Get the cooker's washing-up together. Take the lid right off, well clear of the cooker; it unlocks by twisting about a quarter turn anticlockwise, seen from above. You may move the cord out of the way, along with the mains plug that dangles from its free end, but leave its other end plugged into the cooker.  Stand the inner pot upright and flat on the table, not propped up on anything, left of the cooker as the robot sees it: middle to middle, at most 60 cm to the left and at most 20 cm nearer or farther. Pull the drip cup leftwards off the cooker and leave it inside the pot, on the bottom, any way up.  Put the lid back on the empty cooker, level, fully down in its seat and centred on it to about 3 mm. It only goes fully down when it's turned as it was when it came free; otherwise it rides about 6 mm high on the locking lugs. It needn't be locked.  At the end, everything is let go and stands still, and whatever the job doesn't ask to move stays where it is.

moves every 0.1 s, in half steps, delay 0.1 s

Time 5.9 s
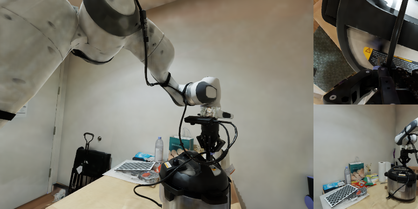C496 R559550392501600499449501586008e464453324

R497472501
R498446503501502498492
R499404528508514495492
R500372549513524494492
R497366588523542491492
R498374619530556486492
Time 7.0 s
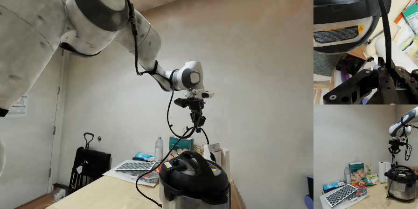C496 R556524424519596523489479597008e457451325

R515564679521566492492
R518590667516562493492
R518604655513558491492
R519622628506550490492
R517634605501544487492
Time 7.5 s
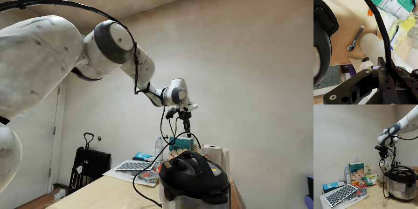C496 R552538451530592525525467591008e457464341

R516640572496538483492
R515642547493532481492
R514638523487526480492
R512632507485520479492
R510624499486516481492
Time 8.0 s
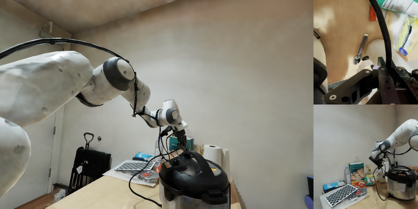C496 R550565459538591515542469585008e455481355

R508620495486514481492
R507616493487512483492
R506612494487512483492
R505608496491510485492
R503604499491508485492
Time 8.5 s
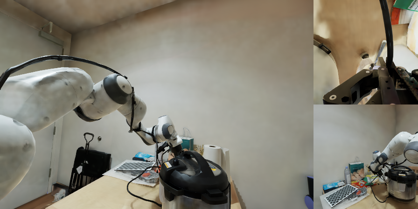C496 R548588456543590505547473584008e452493360

R502606497492506486492
R504610493493504489492
R505606492493504489492
R509600489495504490492
R513574494496504491492
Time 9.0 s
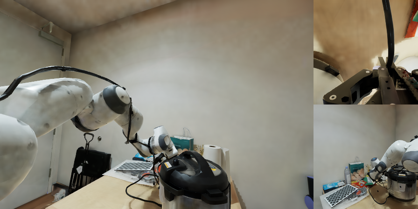C496 R545605455546589502548474584008e450501363

R514542504498502492492
R512516510498500492492
R512506510497500493492
R511508509497502493492
R511510509497502493492
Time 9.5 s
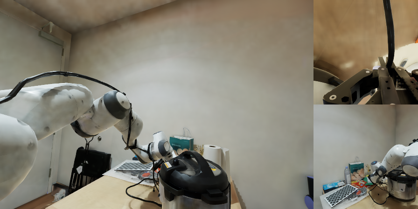C496 R545610454548588501548473584008e451506364

R508510505
R508508503
R506506499
R505504496
R503502495
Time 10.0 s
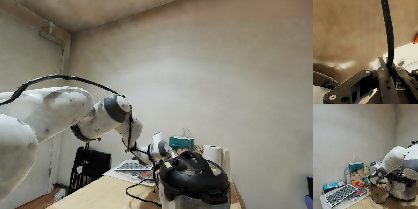C496 R546612455550587500547472584008e451509364

R502500497
R500498496
R500498496
R500498496501500503528
R500498496501500503528
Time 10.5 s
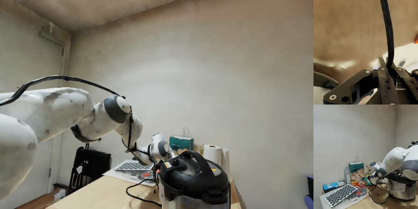C496 R546612455550586499548473584008e451509364

R500498496501500503527
R500498496501500503517
R500500496501500503508
R500500496
R498500496
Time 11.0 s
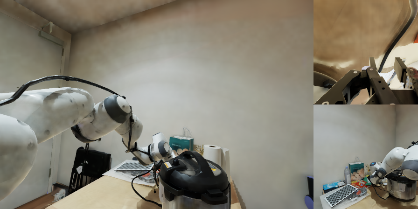C496 R547612455550586500548473583036e451509364

R498500496
R498500496
R498500496
R498500496
R498502496
R484478495
R472456496
R451410500501498510500
R429370505502498515500
R424344516506494535500
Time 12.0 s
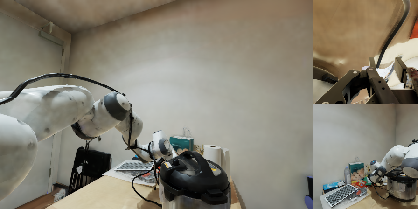C496 R547606456550587500549472583036e451505363

R423336525509492553500
R447348514512486564500
R478360505512480564500
R512368474508466550506
R528376452507456538506
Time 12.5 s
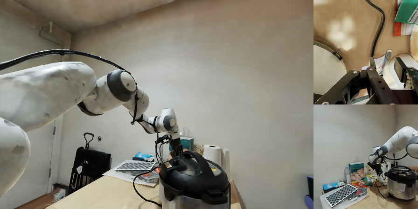C496 R542577456524597505551483584037e457487356

R531386428503448521510
R526392414501444513505
R512400401498432506509
R501406390494420501500
R484420386491406499506
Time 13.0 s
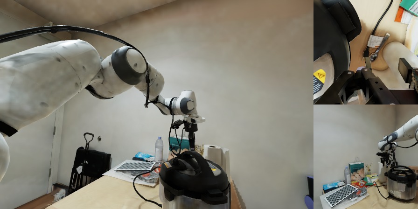C496 R557554440514598510523487597050e466473345

R470432386489396498500
R455448396489388498500
R447458405488386497500
R440470415487384499500
R438476423487384499500
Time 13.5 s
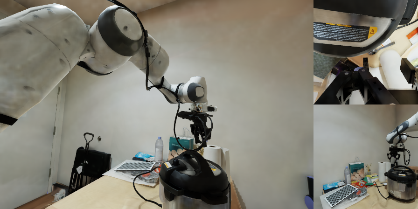C496 R560541420511599511459495591055e465459332

R436480429487384501500
R437484432487384501500
R437486434487384501500
R437490439487384501500
R438492444487390501500
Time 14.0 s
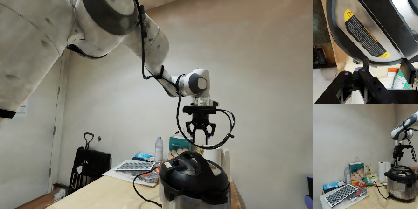C496 R553537407505600507409501541055e462451322

R439494450486394503500
R446496461489416502500
R454498471492434502500
R463502484496458502500
R469504492499476502500
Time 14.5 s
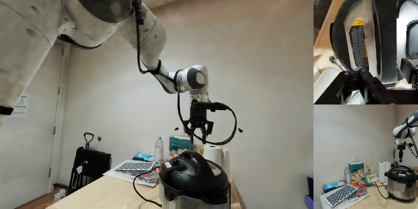C496 R547535398502600501401502488055e460448318

R475504498499486502500
R478504501500490500500
R478504501500492500500
R480504502502494501500
R483502501
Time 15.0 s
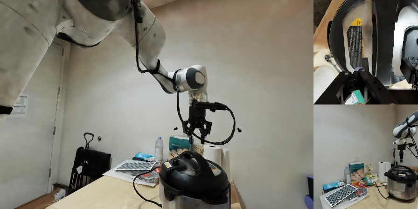C496 R546535397501600500402501481055e459447317

R489500502
R495500504
R500500504
R503502507
R505502508
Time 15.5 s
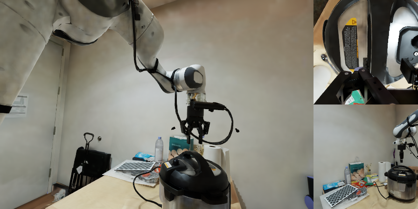C496 R543535397501600500402500479055e458446316

R503502507
R501502506
R501502506
R501502503
hold
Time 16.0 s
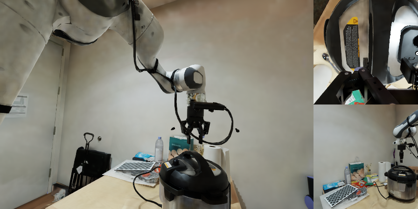C496 R544535397501600500402501479055e458446316

hold
R501524503
R501544503
R501562503
R502566504
R502560504
R504550505
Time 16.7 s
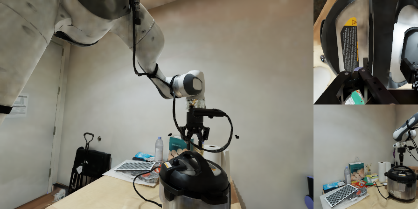C496 R544543397502600500402502479055e458447317

R504540505
R503530507
R501526506
R501520506
R501514506
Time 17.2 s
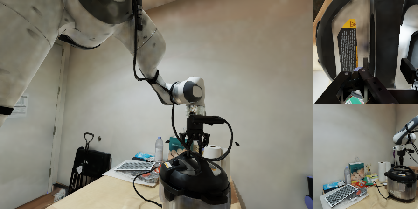C496 R544550397502600500402502479055e460448318

R501508506
R502506508
R502504508
R503504507501500503460
R504504505499500502460
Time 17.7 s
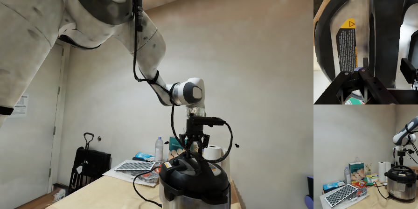C496 R543551397501600500402501480053e460448318

R505502503500500500460
R505500503500500500460
R503498502500500500469
R501498503500500500470
R501498503500500500470
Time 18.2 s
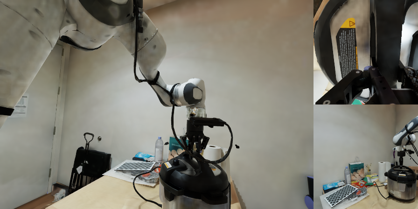C496 R544551397501600501402501480030e460448319

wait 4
R501498503500490500490
R499498502500478500490
R499498502500464500490
R499498502500456500490
R499498502500450500490
R497498501500448500490
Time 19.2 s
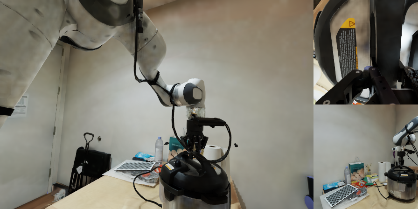C496 R544551397501600501409501460030e460448319

R497498501500448500490
R497498501500446500490
R497498501500446500490
R498498499500446500490
R498498499500446500490
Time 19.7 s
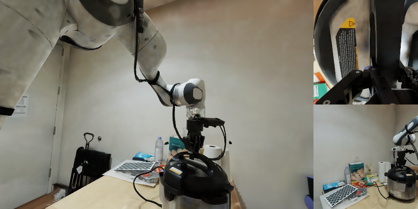C496 R543551397500600501425501434030e460448319

R497498498499446497490
R497498498499446497490
R497498498499446497490
R497498498499444497490
R497498498499444497490
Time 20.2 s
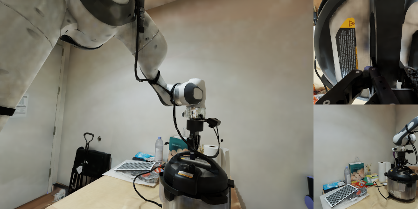C496 R543551397499600501451500413030e461448318

R498498496499444497490
R498498496500444496490
R498498496500444496490
R498498496500446496490
R498498496500446496490
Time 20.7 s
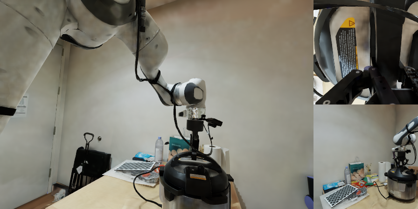C496 R543551396498600501483501401030e461448317

R499498494500444496490
R499498494500448496490
R499498494500454496490
R499498494499468494490
R499498494499482494490
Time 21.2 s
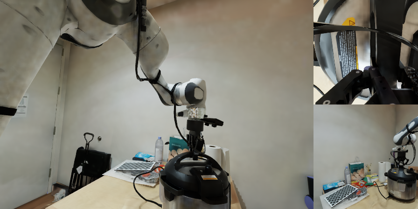C496 R543551396497600501514502401030e462448317

R498498496499490494490
R498498496499494494490
R498498496499496494490
R498498496499496494490
R498498496500496496490
R498498496500496496490
R498478496500496496490
R498458496499496494490
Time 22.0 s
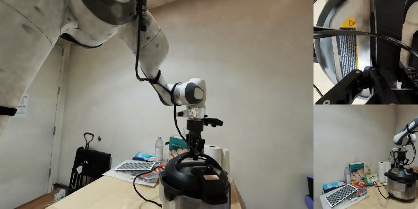C496 R543551396497600501519501402030e462448317

R485442493500496496490
R476424490500494496490
R435414480500488496490
R393406471500482496490
R339414455499474497490
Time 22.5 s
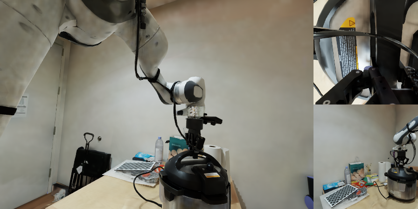C496 R542548396498600501523501403030e460447315

R298428441499470497490
R284446426499468497490
R288458413499468497490
R296468411502470497490
R305476415505470496490
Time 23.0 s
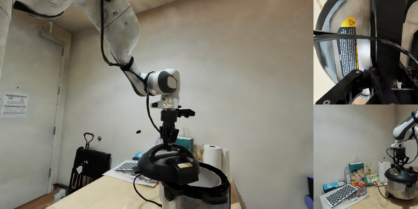C496 R509542392497600498542500409030e443438302

R309484424508468495490
R311492435509468494490
R314502449509466494490
R318512459509466494490
R325528477510464495490e458510405
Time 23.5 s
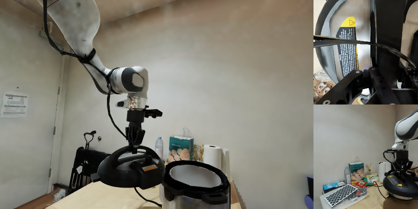C496 R472545384497600496561499421030e426436286

R336540491510464495490e482506432
R348558515509466496490
R363570534508468498490
R377584557507470500490
R386596572504472500490
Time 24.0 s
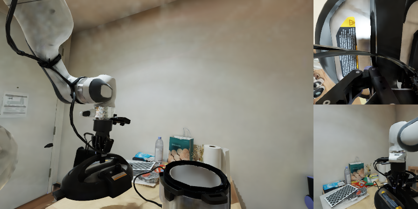C496 R441557386499600498580500441030e424436283

R390606584503474502490
R392610593502476501490
R397612600503480499490
R399614604501484498490
R414616595501490498490
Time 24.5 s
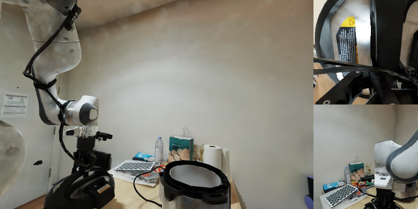C496 R417581400498600499591501459030e429441310

R428618585503494499490
R455602564
R478584545
R497544531503502495490
R505510522506502494490
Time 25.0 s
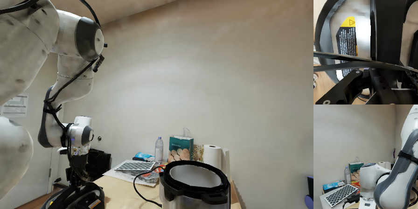C496 R406602408496600497592502462030e432451333

R507484519506502494490
R507470516509502494490
R507468511507502493490e483482475
R507470507507502493490
R506470502506502494490
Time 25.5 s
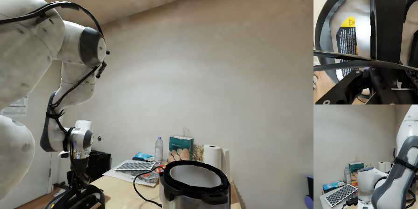C496 R406605411497600498592502462030e432454337

R506474499
R506480494
R509490489
R509500486
R504504490
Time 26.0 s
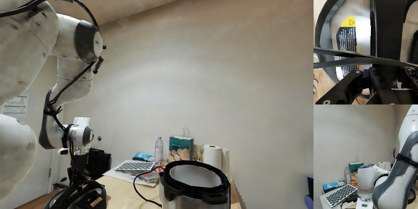C496 R407601412499600501592501461030e430452334

R500506496
R497504501
R497502505
R497502505
R497502505
R493512507
R487524509
R486532510
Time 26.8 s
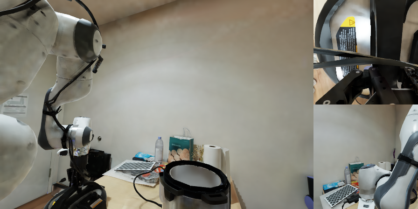C496 R407601410499600500592501461030e430452334

R486538510
R491542511
R494540513
R496532514
R498524515
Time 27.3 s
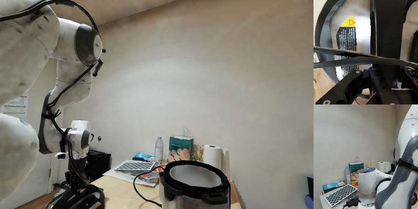C496 R406605410500600500592501461030e429453336

R496518514499500502526
R496514514499500502526
R497514512499500502526
R497516505497500501518
R499522494496500500508
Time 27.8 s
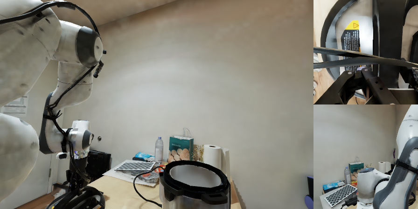C496 R406605413499600502592502461052e429454337

R499524490
R499524490
R499518494
R500510500
hold
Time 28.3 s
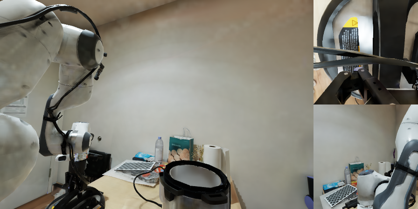C496 R405608411499600500592501461056e429456339

hold
R502496501
R504468498
R505442496
R532406487508510491500
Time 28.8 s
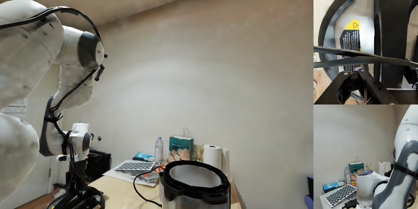C496 R405608413499600500592501461056e429455338

R557374477512518484500
R605374457524530470506
R642384436530540460506
R658416422535546456510
R611448428526536469500
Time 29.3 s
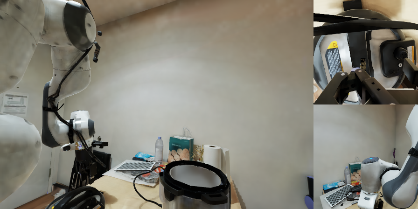C496 R421591413517598512584492447062e428447326

R605466431527536472500
R568480448521526482500
R595482447526532474500
R623482440531540465500
R650476434537546460506
